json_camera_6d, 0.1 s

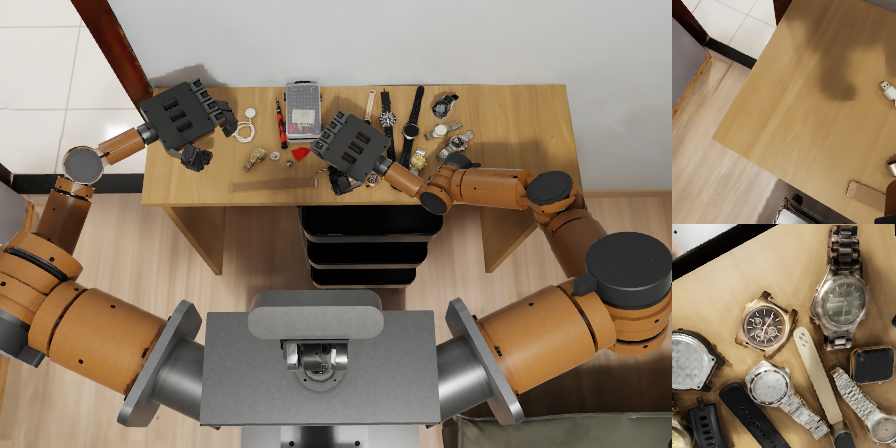R -18 -160 1505, -15 21 97, 34 93 -15, 11, tips -95 -82 141, -85 -97 136, -54 -104 135, -37 -90 43, -19 -109 35. L -301 -199 1412, 1 33 94, 34 -89 31, 64, tips -97 71 152, -112 137 153, -88 156 151, -36 90 44, -18 109 35. Camera 1418, 0 -33 -94
{"right": {"position": [-0.018, -0.160, 1.505], "rotation": [0.930, -0.304, 0.208, 0.337, 0.930, -0.148], "gripper": 0.011, "thumb": [-0.095, -0.082, 0.141], "index": [-0.085, -0.097, 0.136], "middle": [-0.054, -0.104, 0.135], "ring": [-0.037, -0.090, 0.043], "little": [-0.019, -0.109, 0.035]}, "left": {"position": [-0.301, -0.199, 1.412], "rotation": [-0.942, -0.314, 0.120, 0.336, -0.889, 0.311], "gripper": 0.064, "thumb": [-0.097, 0.071, 0.152], "index": [-0.112, 0.137, 0.153], "middle": [-0.088, 0.156, 0.151], "ring": [-0.036, 0.090, 0.044], "little": [-0.018, 0.109, 0.035]}}

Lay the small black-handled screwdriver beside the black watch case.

{"right": {"position": [-0.011, -0.161, 1.505], "rotation": [0.929, -0.305, 0.209, 0.338, 0.930, -0.146], "gripper": 0.010, "thumb": [-0.095, -0.082, 0.141], "index": [-0.085, -0.097, 0.136], "middle": [-0.054, -0.104, 0.135], "ring": [-0.037, -0.090, 0.043], "little": [-0.019, -0.109, 0.035]}, "left": {"position": [-0.301, -0.200, 1.412], "rotation": [-0.942, -0.313, 0.120, 0.335, -0.889, 0.312], "gripper": 0.063, "thumb": [-0.096, 0.071, 0.151], "index": [-0.112, 0.136, 0.153], "middle": [-0.088, 0.155, 0.151], "ring": [-0.036, 0.090, 0.044], "little": [-0.019, 0.110, 0.035]}}
